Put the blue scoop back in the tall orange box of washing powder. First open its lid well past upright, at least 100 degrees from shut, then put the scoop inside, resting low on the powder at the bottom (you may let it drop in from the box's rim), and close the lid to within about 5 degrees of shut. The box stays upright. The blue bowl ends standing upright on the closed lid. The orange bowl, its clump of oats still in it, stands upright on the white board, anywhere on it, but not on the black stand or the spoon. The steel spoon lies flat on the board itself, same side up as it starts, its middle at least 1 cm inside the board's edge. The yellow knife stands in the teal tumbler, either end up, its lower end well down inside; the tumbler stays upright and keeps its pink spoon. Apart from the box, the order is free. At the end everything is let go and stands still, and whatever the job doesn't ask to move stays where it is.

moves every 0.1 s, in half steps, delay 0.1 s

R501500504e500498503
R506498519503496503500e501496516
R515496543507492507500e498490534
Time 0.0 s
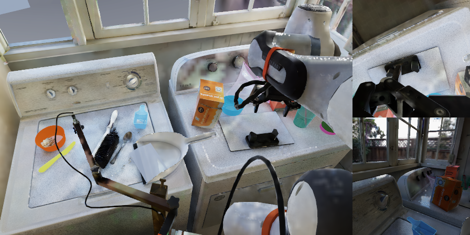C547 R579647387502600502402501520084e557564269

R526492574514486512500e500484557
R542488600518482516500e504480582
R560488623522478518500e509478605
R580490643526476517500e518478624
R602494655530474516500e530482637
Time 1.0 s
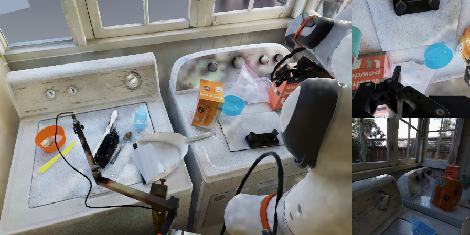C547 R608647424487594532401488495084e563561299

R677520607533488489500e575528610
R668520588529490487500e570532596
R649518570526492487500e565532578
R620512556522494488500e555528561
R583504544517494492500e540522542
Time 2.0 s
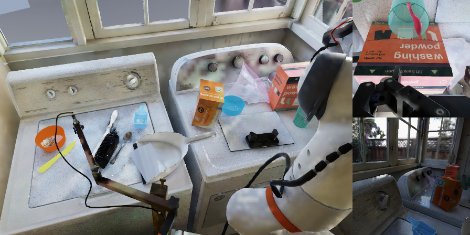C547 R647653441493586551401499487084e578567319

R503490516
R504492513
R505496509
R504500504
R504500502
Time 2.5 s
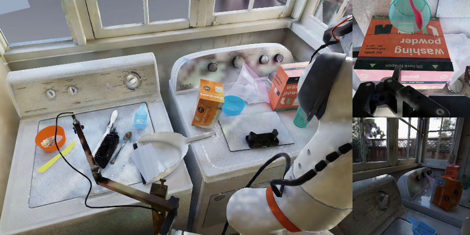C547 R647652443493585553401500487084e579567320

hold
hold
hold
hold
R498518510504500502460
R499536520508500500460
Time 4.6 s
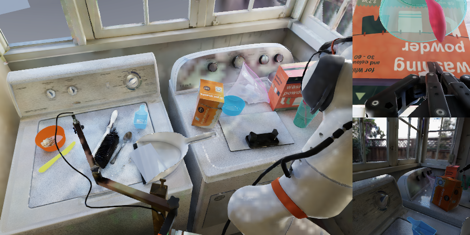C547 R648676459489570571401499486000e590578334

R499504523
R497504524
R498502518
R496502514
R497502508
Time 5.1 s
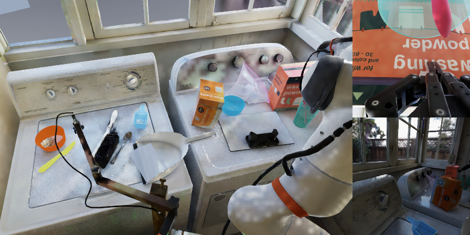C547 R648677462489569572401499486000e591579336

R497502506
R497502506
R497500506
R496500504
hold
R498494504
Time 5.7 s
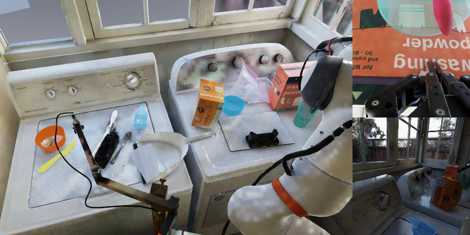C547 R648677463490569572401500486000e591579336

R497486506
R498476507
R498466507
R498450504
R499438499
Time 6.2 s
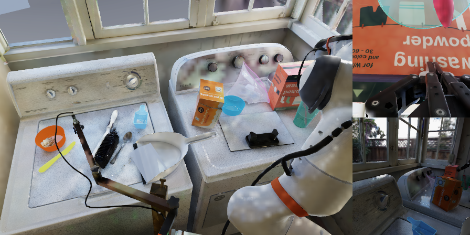C547 R647675464491569572401500487000e590579336

R496428498
R493424501
R486422518
R484422533
R482426549497496503500
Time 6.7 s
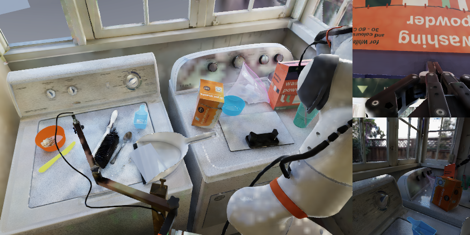C547 R648662469492569572401501488000e588578336

R481432557497496503500
R485446567497496503500
R491464570
R499486555
R502500550
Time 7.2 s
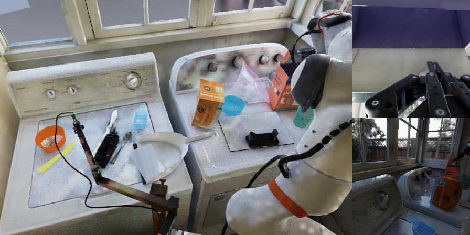C547 R643650481491568573401501487000e587580339

R505508544494498503500
R504508540494498503500
R502506536
R504506529
R504506523
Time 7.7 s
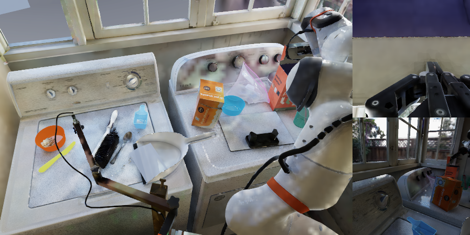C547 R642651489491568572401501487000e588585345

R506508519
R506510516
R506510513
R505510512
R505508506
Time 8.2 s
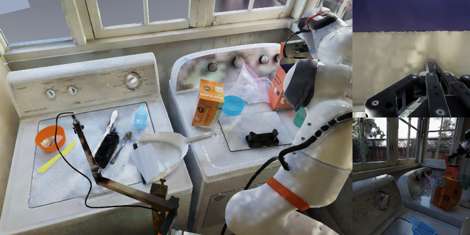C547 R642652493491568573401500487000e588588348

R506506500
R507504496
R507504493
R507502493
R503502494
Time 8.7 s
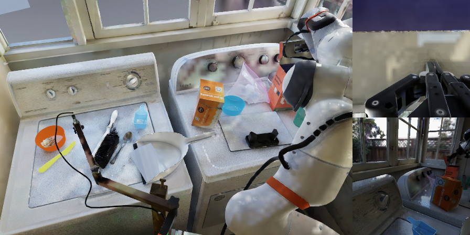C547 R643652494490569571401500486000e589589349

hold
hold
hold
R503492476500494497500
R507484454497490494500
R491454424495480488540
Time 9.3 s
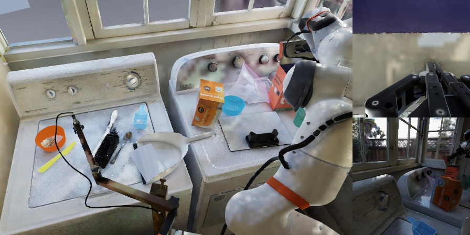C547 R643652493490570571401500485000e588587347

R471426399491474484540
R442400388490470482536
R422386384488468481527
R433418407491476487518
R440440419492480488510
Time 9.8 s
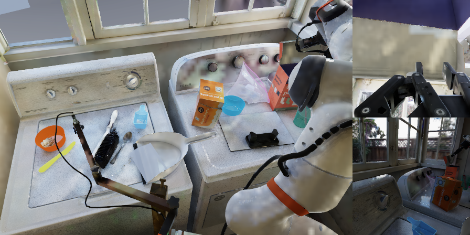C547 R638635481486575565405508470039e586579339

R448460428493482490500
R462482446495486491500
R471494459497490494500
R480502469499494496500
R483506475500494497500
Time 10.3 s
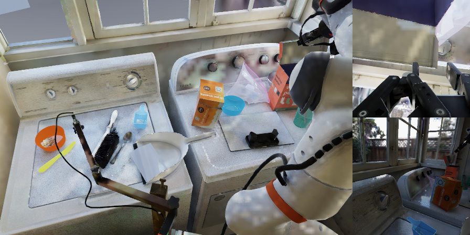C547 R634630475484577562407509465040e582574333

R486506478500494497500
R487502480502496496500
R488500481
R491498487
R495500494
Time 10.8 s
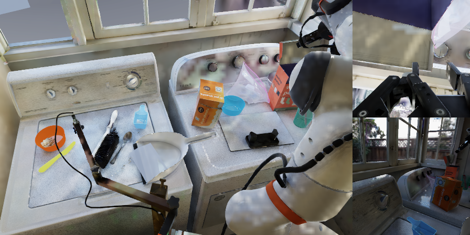C547 R632630472484578561408510462040e581572331

hold
R500502506
R501502507
R501500507
R501498507
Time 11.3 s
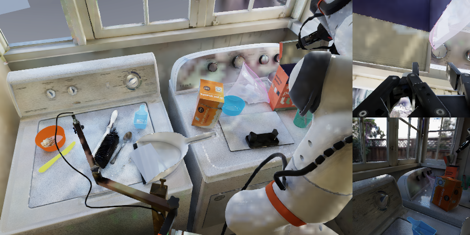C547 R632631471485578561408511463040e580571330

R503498506
R503498506
R503498506
R501498504
R501498504
R482506510497496500500e500504508
R428526525490488498500e491506517
R346556542482474495500e476510530
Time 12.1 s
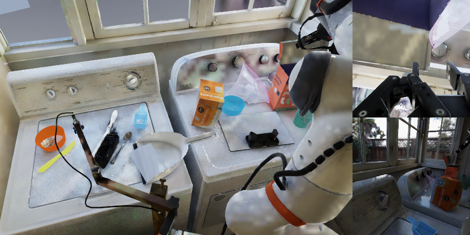C547 R629631472484577561408511462040e578572331

R255590551472460490500e457512542
R300578538475468490500e464512535
R250596524470462484500e450512537
R203614499466454477500e436512536
R271592488473464479500e448508526
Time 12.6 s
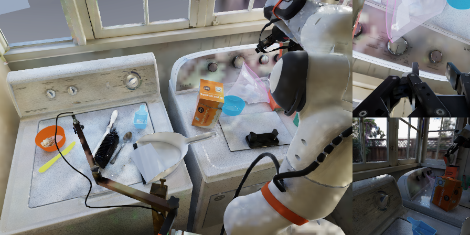C547 R584645480475586544423510437040e570574337

R214604467470456473500e429510526
R181614433472448466500e415512523
R261588438479460471500e436510515
R226596408480454466500e420512510
R222598379485448460500e412512504
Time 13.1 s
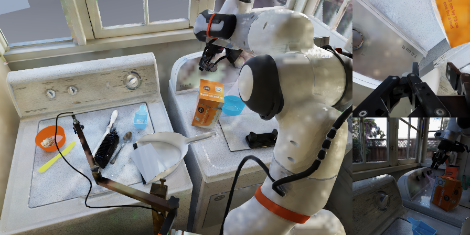C547 R525664472478595523449509415040e556576341

R302576403489462467500e435510502
R287578380492458464500e425512498
R300574368496456463500e424512490
R308572356499454463500e424512485
R331562364500460467500e433510482
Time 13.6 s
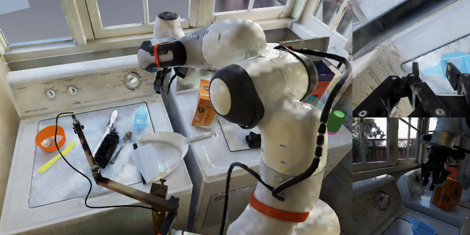C547 R477679448492599513482512402040e541578341

R392542401503472476500e454506485
R461522451504486483500e479502492
R510506491503498489500
R529500509503504492500
R529498511503504492500
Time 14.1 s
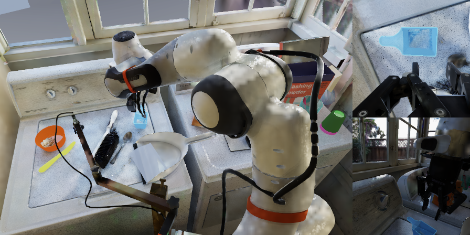C547 R461684435497599513496513401040e533579339

R524498505502504493500
R520498504502502493500
R514498501500504494500
R509498498
R503498497
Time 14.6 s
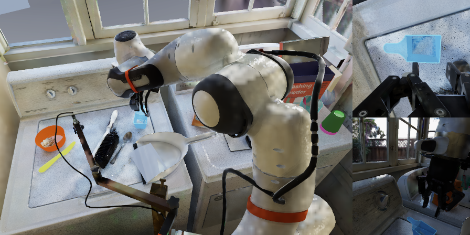C547 R464685436500599514495514401040e534579339

R500496497
R499496499
R500496500
hold
hold
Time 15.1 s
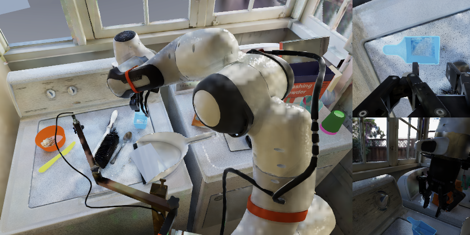C547 R464685435501599514495514401040e534579339

hold
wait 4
R500522494500498500500
R501544489
R501572483500494500500
R501594480501494501500
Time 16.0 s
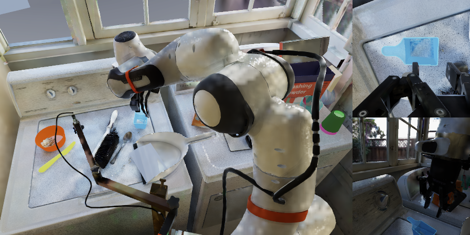C547 R465687434501599513495513401040e534580339

R497596484503494503500
R496592490503496503500
R496578496
R497566500
R497554503
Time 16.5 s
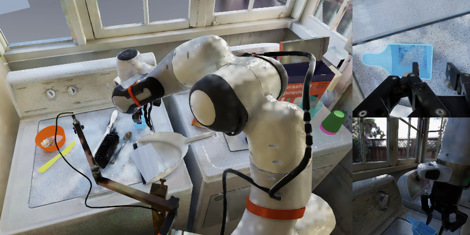C547 R465701431501599512498512401040e533582342

R497546506
R498540507
R500538508
R500536508
R498534507
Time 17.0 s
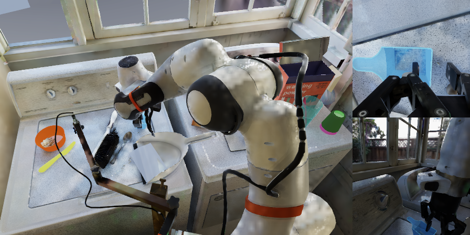C547 R465707431501599512498512401040e532584344

R498532507
R498532507
R498528507504500502460
R498522507504500502460
R498518507504500502463
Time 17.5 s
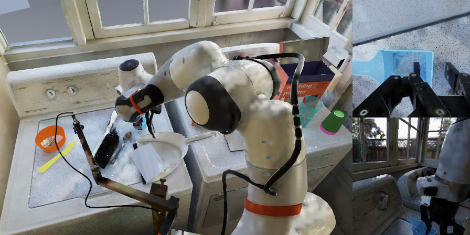C547 R465710430501599512498512401027e531586345

R498516507506500500472
R498514507506500500482
R498514504504500502492
R497512500
R500512497
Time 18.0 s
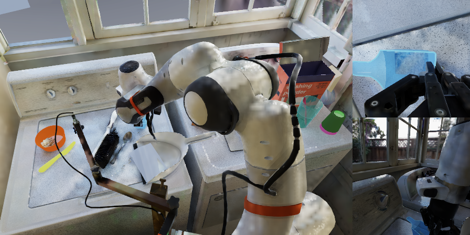C547 R464710432500599514498514401002e531586345

R502512496
R502510496
R502510496
R502512496
R502512496
R502512493
R502512493
R502510493
R502488493499504499498
R502464493500506500498
R515422487500512500498
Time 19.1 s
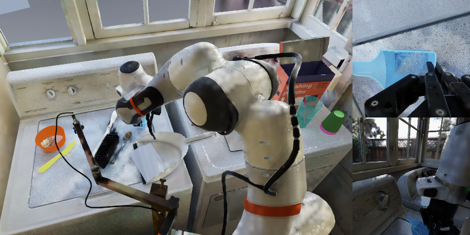C547 R464710432500599515497515401002e531584344

R527382479501516501498
R554354462500520503498
R578342443499522501498
R571380441496518501498
R580386433497518503498
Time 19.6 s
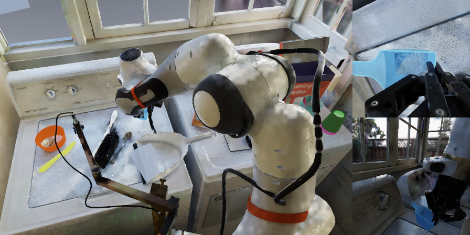C547 R470691431500598518487518403002e536576335

R586388428496520504498
R595378423496522504498
R576402434496516504498
R577394430496518504498
R580390425497518506498
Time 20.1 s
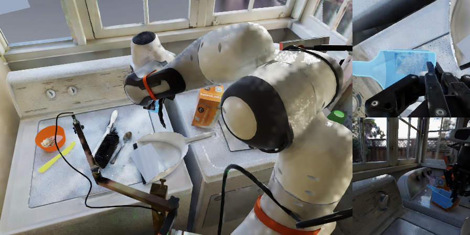C547 R483674423501598519476519405002e546566319

R589378422497522506498
R596366419497522506498
R572398430498516504498
R570398429498516504498
R572400427497518506498
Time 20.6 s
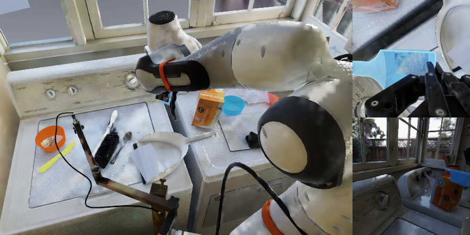C547 R497655415502598521465520409002e555561302

R580390425497520506498
R574396430498518507498
R563406435498514507498
R538440447497508506498
R519468459496504504498
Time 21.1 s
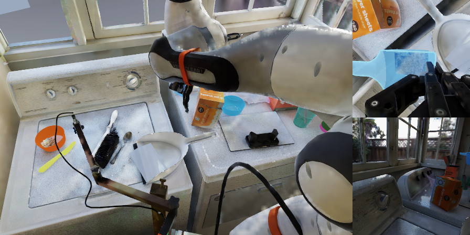C547 R509638408502597522455521413002e562561289

R506488468494502503498
R500496476493502504498
R498494477494500503498
R498492480494500503498
R498490483
